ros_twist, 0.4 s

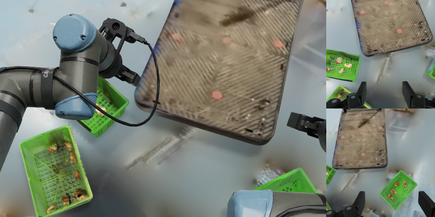R 379 -288 852, 51 1 -86, -1 -100 -1, 88. L 466 185 668, 36 -11 -93, -21 -98 3, 62. Camera 2 -98 1484, 44 16 -88, 34 -94 0

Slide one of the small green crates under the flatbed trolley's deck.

right_twist: {linear: {x: 0.000, y: 0.000, z: 0.000}, angular: {x: 0.00, y: 0.00, z: 0.00}}
right_gripper: {position: 0.088}
left_twist: {linear: {x: 0.075, y: -0.189, z: -0.207}, angular: {x: -0.01, y: 0.15, z: -0.30}}
left_gripper: {position: 0.061}
